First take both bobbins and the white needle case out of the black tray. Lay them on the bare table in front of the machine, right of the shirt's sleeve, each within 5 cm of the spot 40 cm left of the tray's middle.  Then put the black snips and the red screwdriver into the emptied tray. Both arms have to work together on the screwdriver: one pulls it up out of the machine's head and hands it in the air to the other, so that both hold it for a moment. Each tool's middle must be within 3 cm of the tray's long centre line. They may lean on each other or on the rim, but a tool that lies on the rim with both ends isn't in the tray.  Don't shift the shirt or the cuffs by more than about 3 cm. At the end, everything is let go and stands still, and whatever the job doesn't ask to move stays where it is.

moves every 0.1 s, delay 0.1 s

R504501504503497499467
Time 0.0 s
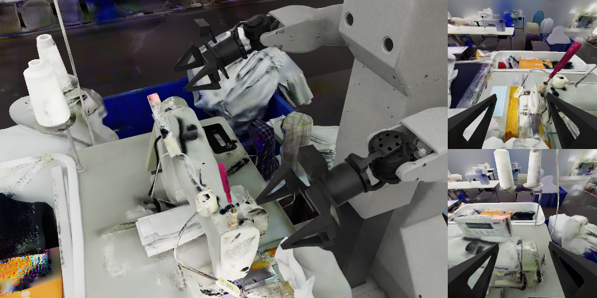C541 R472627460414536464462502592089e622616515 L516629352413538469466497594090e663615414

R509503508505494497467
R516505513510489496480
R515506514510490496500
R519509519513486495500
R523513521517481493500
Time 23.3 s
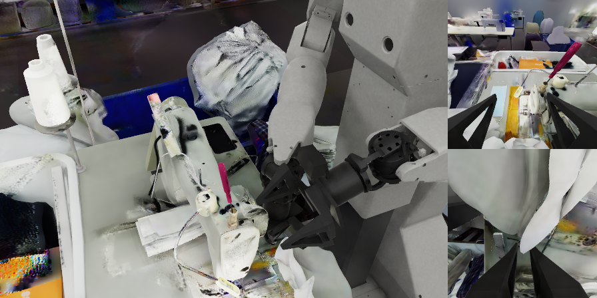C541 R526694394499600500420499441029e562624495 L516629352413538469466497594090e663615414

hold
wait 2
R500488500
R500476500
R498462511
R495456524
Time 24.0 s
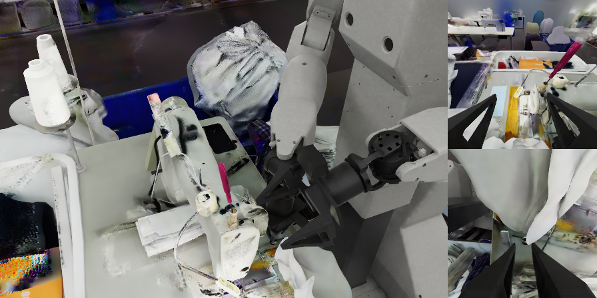C541 R528688393501600500420500440029e562624498 L516629352413538469466497594090e663615414

R491473550e499497548
R488492568e507495561
R489505578
R493509580503502499500
R485504573502504499500
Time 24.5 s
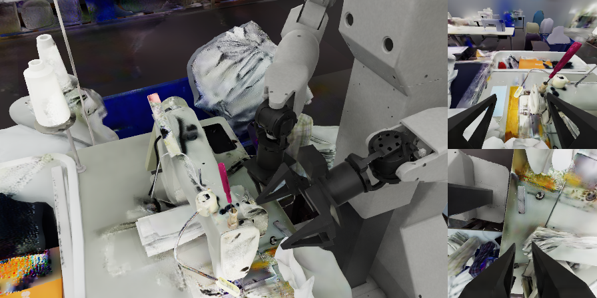C541 R523679421500600500419500441029e561621522 L516629352413538469466497594090e663615414

R477501570501506501500
R474501568501506501500
R475502569501505501500
R478504569501505500500
R478504569502505499500
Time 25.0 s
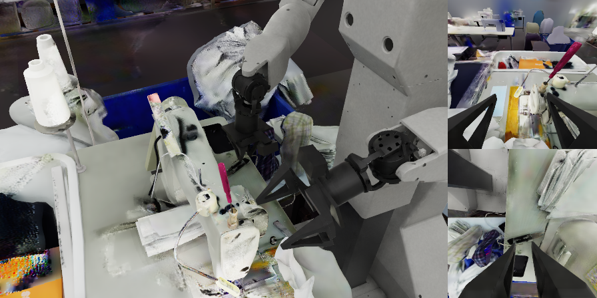C541 R510679453499600499413498450029e563612546 L516629352413538469466497594090e663615414

R478504568502505499500
R475503567501505500500
R474503568501506500500
R477504568502506499500
R481509562502505499500e500475530
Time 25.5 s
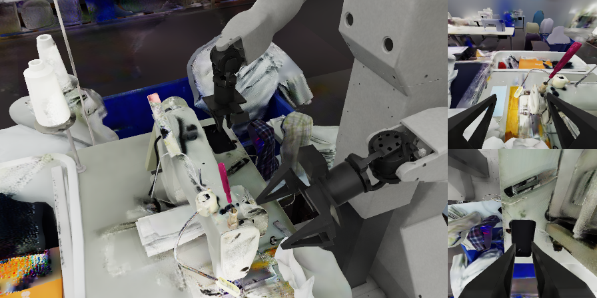C541 R496679484499600499409499459029e565602563 L516629352413538469466497594090e663615414

R483512554502504500500e499479524
R490519534
R498525515
R503523501
R503518497
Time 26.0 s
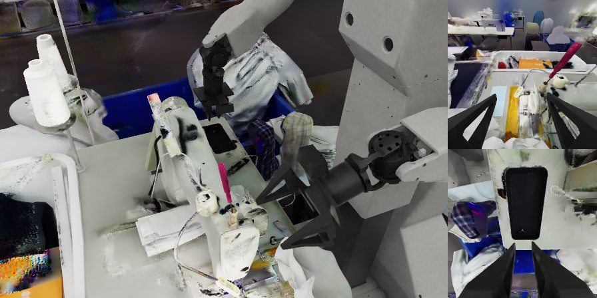C541 R492689499500600501407501463029e566597569 L516629352413538469466497594090e663615414

R498511498
R496509500
R497507500
R497505500
R498503499
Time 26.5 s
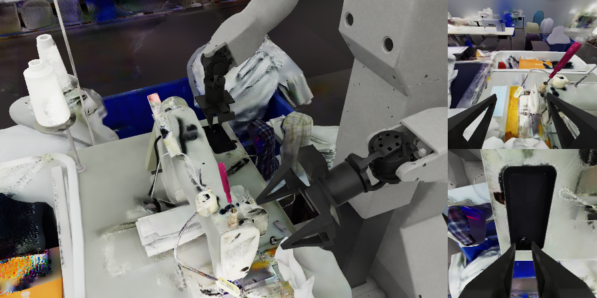C541 R492693498500600501407500463029e566599567 L516629352413538469466497594090e663615414

hold
hold
hold
R498505499
R498511499
R499509499
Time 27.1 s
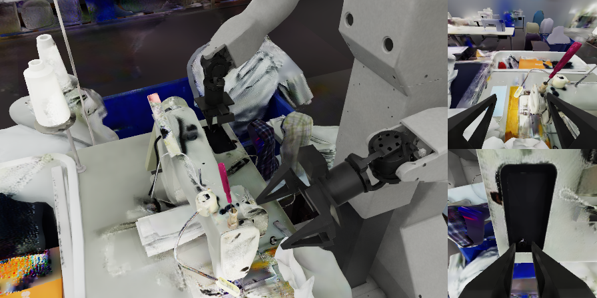C541 R491694498499600501407500463029e566600566 L516629352413538469466497594090e663615414

R500508500
R499507502
R498507502
R498505505
R498503506
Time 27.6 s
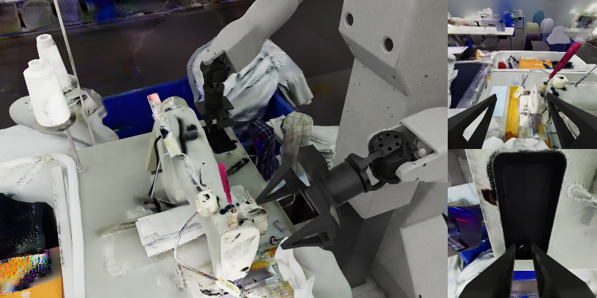C541 R491698499499600501407500463029e567601564 L516629352413538469466497594090e663615414

R497501507
R498501507
R498500505500500500484
R499499503500500500484
R499499502500500500491
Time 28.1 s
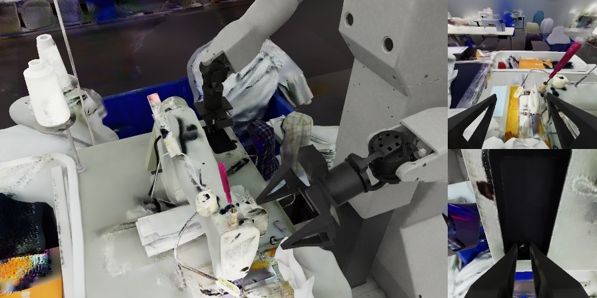C541 R490699500499600500407499462018e566601564 L516629352413538469466497594090e663615414

R499499502
R499499502
hold
R500500501500500500506
hold
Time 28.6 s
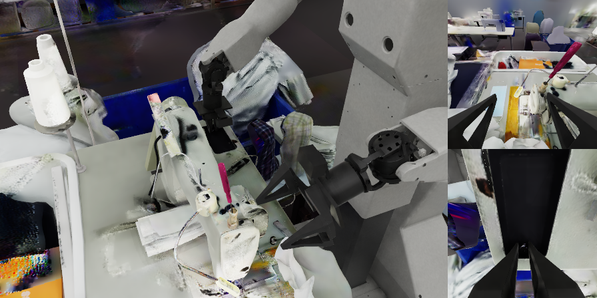C541 R490699501499600500407499462018e566600565 L516629352413538469466497594090e663615414

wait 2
R500488500
R500476500
R502457497500499500500
R503445493500497500500
R514459469500495500500
R523479449500494500500
